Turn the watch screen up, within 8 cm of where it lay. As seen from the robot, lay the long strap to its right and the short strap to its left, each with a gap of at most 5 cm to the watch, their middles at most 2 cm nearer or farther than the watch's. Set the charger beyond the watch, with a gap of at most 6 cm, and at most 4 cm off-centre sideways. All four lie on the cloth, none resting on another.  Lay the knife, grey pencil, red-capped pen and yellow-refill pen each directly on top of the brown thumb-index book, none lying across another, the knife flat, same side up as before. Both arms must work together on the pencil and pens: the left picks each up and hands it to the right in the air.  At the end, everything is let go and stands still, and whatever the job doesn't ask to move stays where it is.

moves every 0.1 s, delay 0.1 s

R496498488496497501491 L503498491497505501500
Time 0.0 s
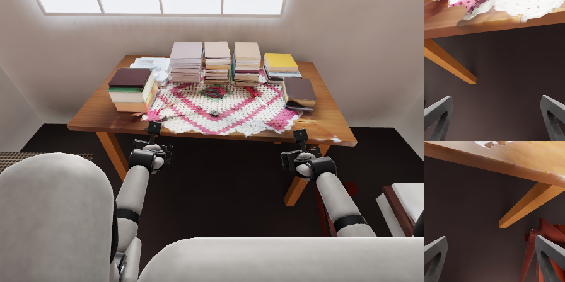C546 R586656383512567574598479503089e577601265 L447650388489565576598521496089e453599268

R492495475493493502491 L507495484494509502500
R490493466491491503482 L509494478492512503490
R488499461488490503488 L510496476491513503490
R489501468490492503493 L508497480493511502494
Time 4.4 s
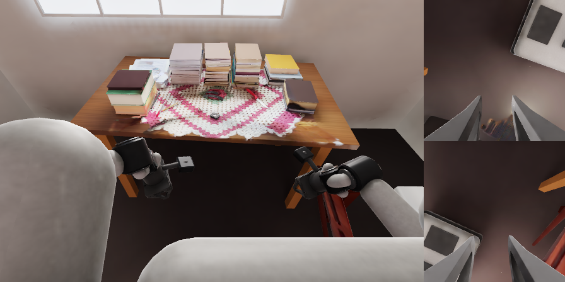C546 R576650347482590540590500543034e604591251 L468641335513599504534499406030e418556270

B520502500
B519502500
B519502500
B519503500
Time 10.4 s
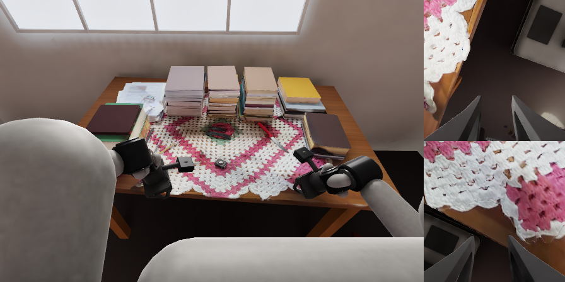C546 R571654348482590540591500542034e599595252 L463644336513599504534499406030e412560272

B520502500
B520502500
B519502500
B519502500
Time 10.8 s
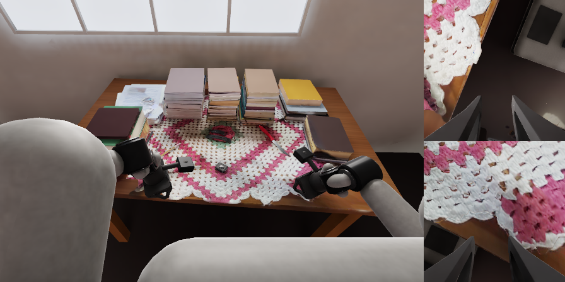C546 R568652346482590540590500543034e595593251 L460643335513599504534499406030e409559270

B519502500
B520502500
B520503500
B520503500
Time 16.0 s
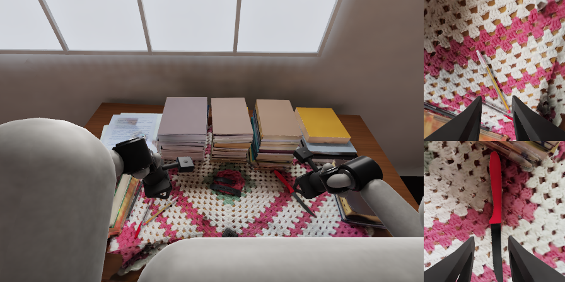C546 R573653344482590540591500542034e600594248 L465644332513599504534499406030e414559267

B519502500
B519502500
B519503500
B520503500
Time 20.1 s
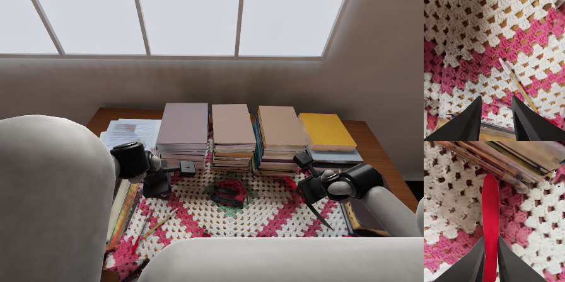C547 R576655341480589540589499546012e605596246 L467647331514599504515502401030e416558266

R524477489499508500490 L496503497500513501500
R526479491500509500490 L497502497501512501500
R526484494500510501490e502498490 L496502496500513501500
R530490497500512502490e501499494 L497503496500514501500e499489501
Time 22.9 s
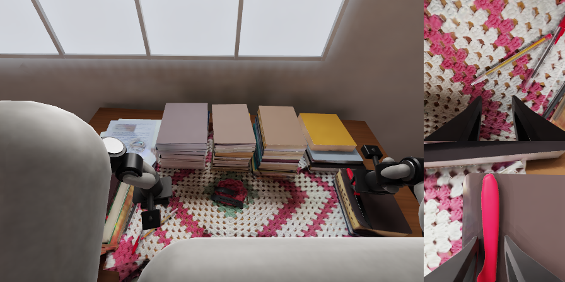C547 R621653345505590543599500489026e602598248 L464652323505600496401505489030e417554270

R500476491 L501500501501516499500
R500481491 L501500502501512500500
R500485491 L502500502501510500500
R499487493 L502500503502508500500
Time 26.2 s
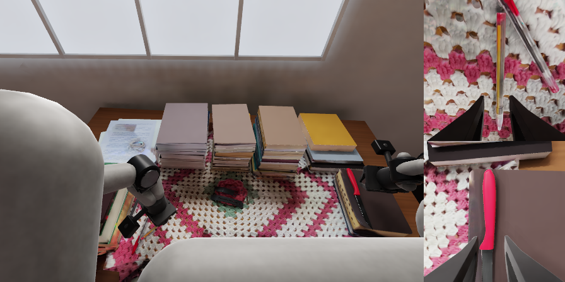C547 R621644341505590544599500489026e602598245 L463667320500600500429500571025e425561278

L501508500e507491511
L501503503
L501501510
L501505504
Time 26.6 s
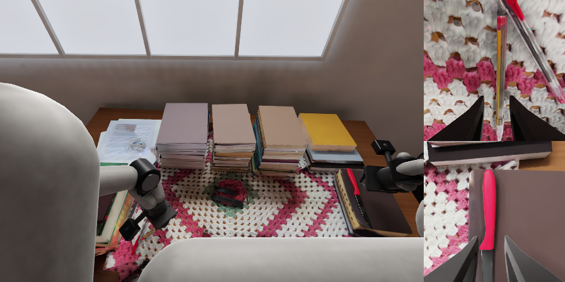C547 R621644341505590544599500489026e602598245 L463670320500600499429501571025e427559281

L500505501e507493509
L501503501500499500475e506492509
L501501502500499500475
L503501498500500499487
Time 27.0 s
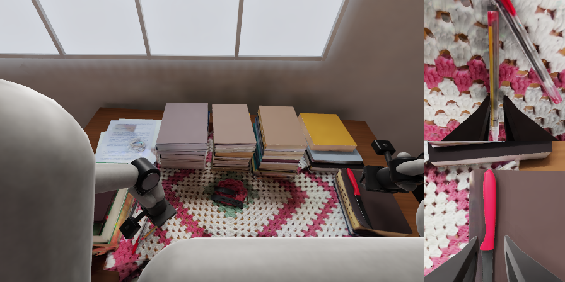C547 R621644341505590544599500489026e602598245 L462671321500600500429500570003e428558283

L503501497
L502501498500501499495
L502502498499500500495
L502501498499500500495
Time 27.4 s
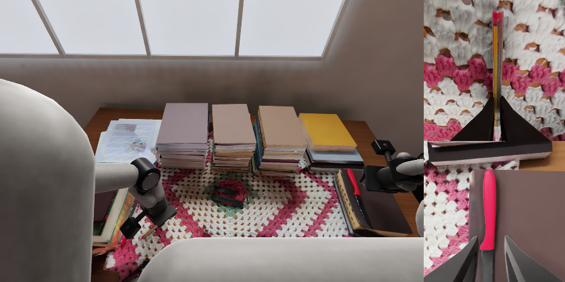C547 R621644341505590544599500489026e602598245 L462671321500600500428500570005e428557283

L502501497
L502501498
L502501498
L502501498
L503501498
L502501498
L502501498
L502501498
L502501498
L502501498
L502501498
L503501498
L502501498
R485499498499498503500 L502486498
R471498495498496507500 L503471498
R476499497499497506500 L500475500
R475501496502497506500 L501478507501497498495e498479502
R467500494504495509500 L510478504499493495495e499481502
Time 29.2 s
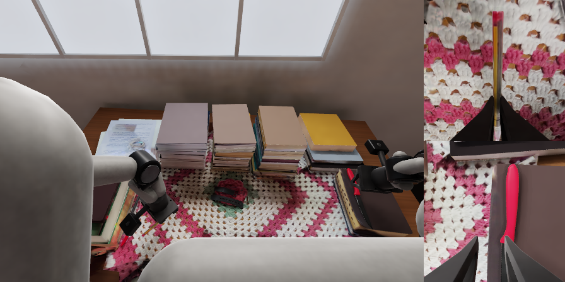C547 R613643340498590543600506493026e601599244 L466663320503600498428504569005e426552282

R461500493504494511500e496503484 L513474507500492495495
R464499494504494510500 L515478512501491494495
R465498494504494508500 L520484509499490492495
R463498493504493509500 L518488507498490493495
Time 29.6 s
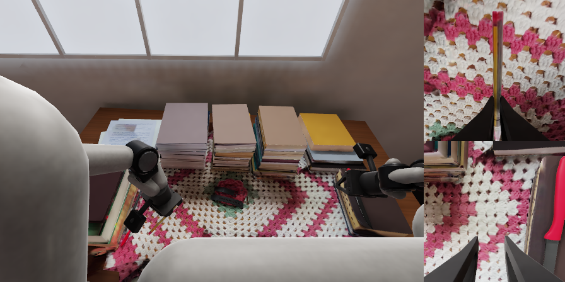C547 R598642337482587547598519503026e599600239 L472656322512599496420512559005e426549283

R462499493501493510500e502498493 L519490506499490493495
R461499493497493510500e503498500 L520491507499490492495
R463499493496492508500 L521492506499490492495
R462497494496492509500 L519493507499489492495
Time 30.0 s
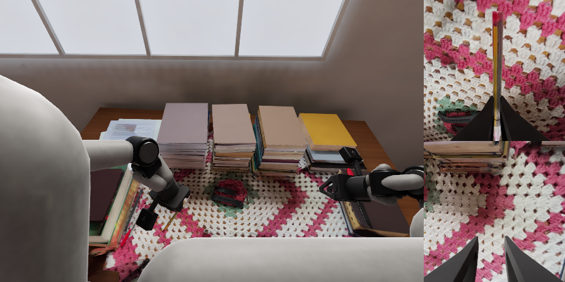C547 R581642333464584541593534512026e599600237 L481653324524597496414523546005e426550283

R461496495497492509500 L520493507499489492495
R460496495497492510500e501500507 L519493506499490492495
R461496495497493509500e503498508 L519493506499490492495
R464497495496493508500 L519492506499490492495
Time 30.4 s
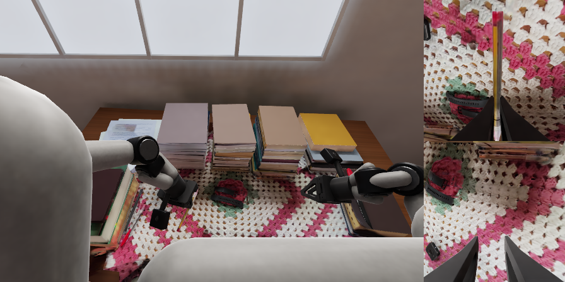C547 R567641330451581533587545519026e598601239 L488651325534594498412533534005e426551282

R464497495497493509500 L519492506499490492495
R468498496495494508500 L522491508498488491495
R470498495492495508500e498501517 L526491509498486489495
R471497498492495508500e500499519 L529490509498485488495
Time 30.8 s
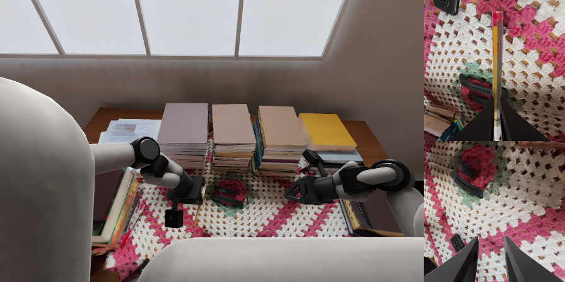C547 R554640327440577522580556523026e598601243 L497649328546589502412545518005e425554282

R474497498493495506500 L530490507497485488495
R474498497492496506500 L530490507497485488495
R470497497491496508500e532470524 L530490509498485488495
R481499497492496505500 L531490508498486489495
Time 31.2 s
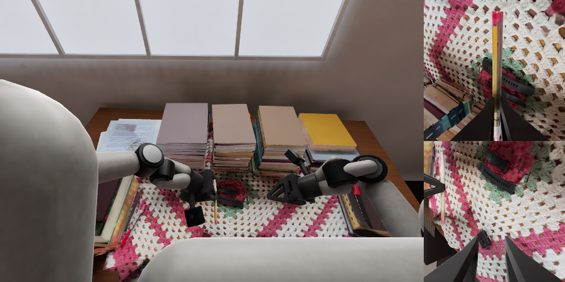C547 R541639324430571508571568521026e600599250 L508646330559580510419559497005e425558280

R486499500494496503500 L527491507498488490495
R484498498495497504500e510484518 L521492505499491492495
R485499498496498503500e511484515 L514493505499494495495
R491498501498498502500 L510493504500496496495
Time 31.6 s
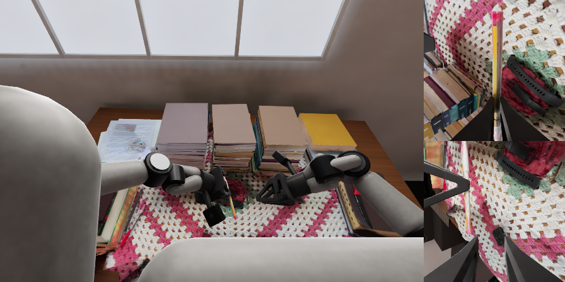C547 R535639323427568500567572519026e606592257 L517645331565574516427567485005e426562280

R489499500499498503500 L508493506500496497495
R489499499499499504500e506489509 L507494505500497497495
R489500497498499503500e509484511 L506494504500497497495
R496501500499499500500 L506494504501498498495
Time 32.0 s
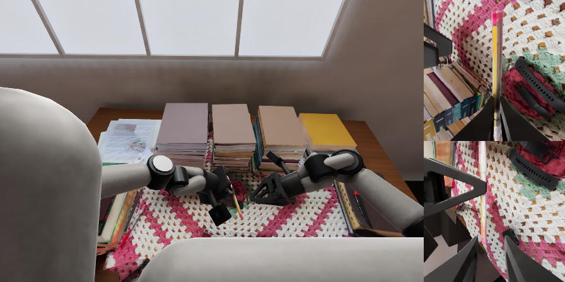C547 R530638322423564497563576518026e607589260 L519644332566573518430569482005e427563280

R496500503500499501500 L506495504501498498495
R492500499e504489510 L506495504501498498495
R493501498499499502500e506485511 L505495503500498498495
L503494503
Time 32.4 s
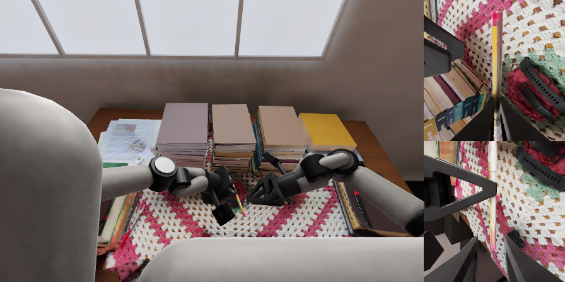C547 R527638321422562494560578519026e609585263 L521644333567571519432570480005e427564279

R504502505 L501495503
R501501502 L501495503
R500502501 L500496504
L500496503
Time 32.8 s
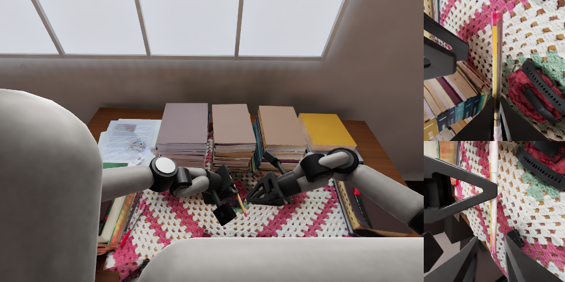C547 R528638322423563496561577519026e610583264 L521643333568571520432570480005e427564279

L499498502
hold
hold
hold
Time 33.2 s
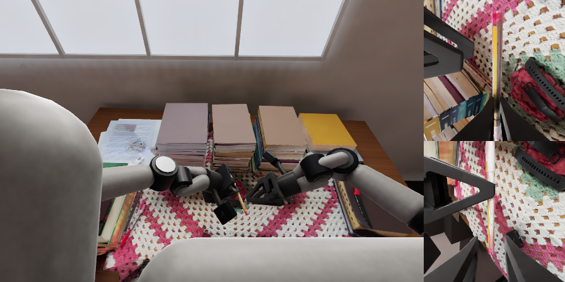C547 R528639322423563496562577519026e609584265 L522642333568571520432571480005e427564280

R495504500
R491507499
R489507498e498498507
R491506499e500493508
R497503501
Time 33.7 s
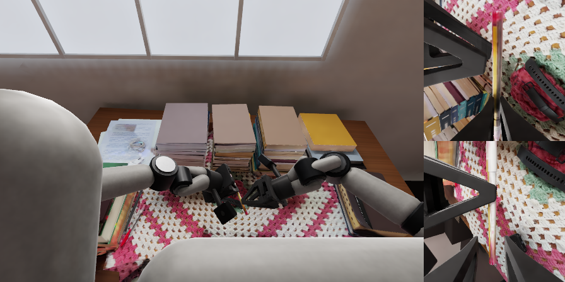C547 R524641321422562495561577518026e609584266 L522642333568571520432571480005e427564280

R500502503
R497504501
R495506499e499495507
R493505499e500493509
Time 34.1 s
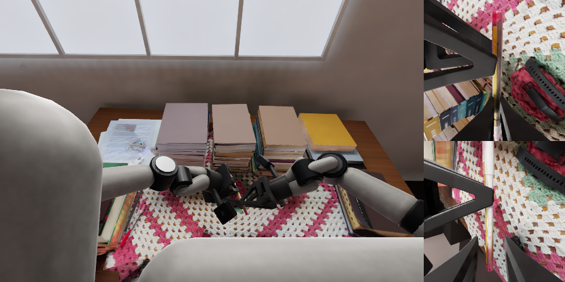C547 R523643321422563496561577518026e609583267 L522642333568571520432571480005e427564280

R497501501
R502500504500500499473
R501499501500500499473
R501500500500500499485
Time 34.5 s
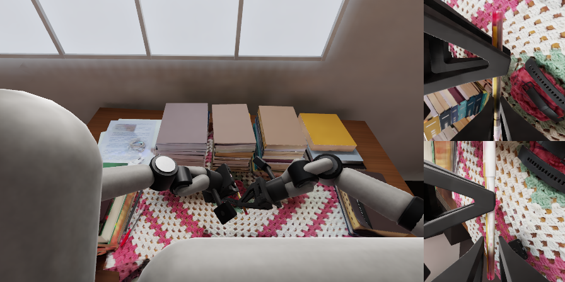C547 R522643322422563496561577519006e608582269 L521642333568571520432571480005e427564280

R500500499500500499494
R501500499499500499494
R501501499499500499494
hold
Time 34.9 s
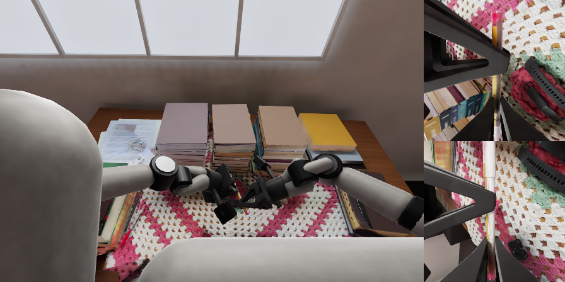C547 R522643322423563496562577519006e608582269 L522642333568571520432571480005e427564279

hold
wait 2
L500500500500500500518
L500500500500500500518
L501500500500500500515
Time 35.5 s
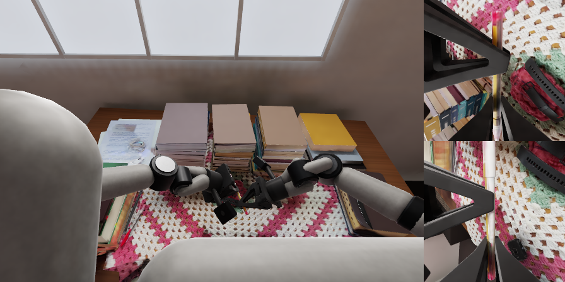C547 R523644322423564495563576518006e608582269 L521642333568571520432571480020e427564279

R498498500
R498497500
R498498500
hold
R512492501 L489490497
R525484501501500499494 L478480494
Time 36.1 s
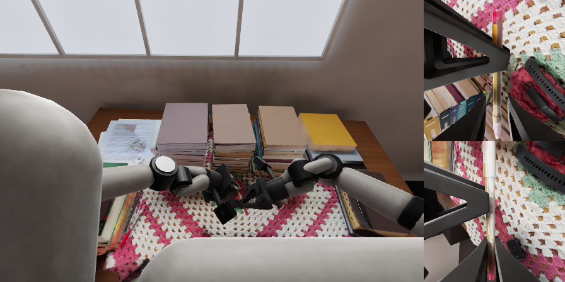C547 R523643321423563495562577517006e609580269 L521641333568570520433571480021e426562279

R523488502 L480484496
R527493505502502495494 L476496494500503505500
R531496502501503495494e516471498 L472501489498505508500
R542498503501504492494e519464496 L463501489498505511500
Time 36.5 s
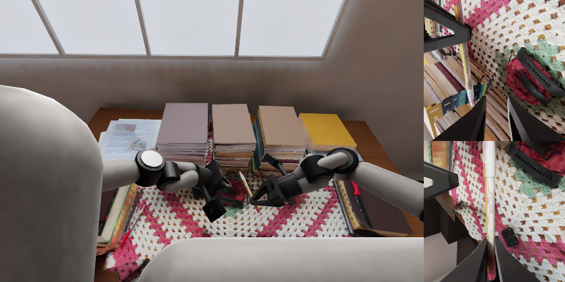C547 R533640322426567497565574518006e614573268 L511637331565574518428567481021e422556276

R528498503501502494494 L474501495500503507500
R526499503501503495494 L479504492499504507500
R530498502501503494494 L476508490498505509500
R541500502501504491494 L468511491498505512500
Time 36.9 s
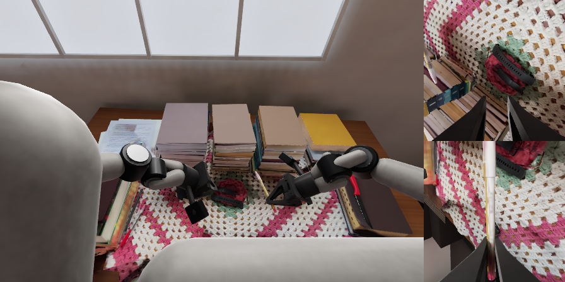C547 R545640322432573499572567515006e619564266 L501638328557581514420558484021e420550275

R528499504501503494494 L477507495500503508500
R526499503502503495494 L476509494499504509500
R531499503502503494494 L473511491498505511500
R542500504502504491494e507471496 L466512492498505513500
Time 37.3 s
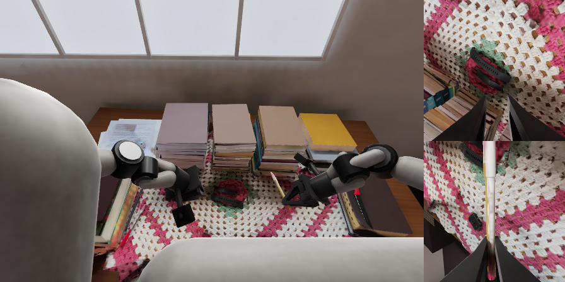C547 R557640322439579503578561513006e622557264 L492641327546588511413547489021e419547274

R528499503501503494494e503479499 L476508494499503508500
R528499503501502494494 L477508494499503508500
R535500504502503492494 L473510492499505510500
R543502503502504490494 L466512492498505513500
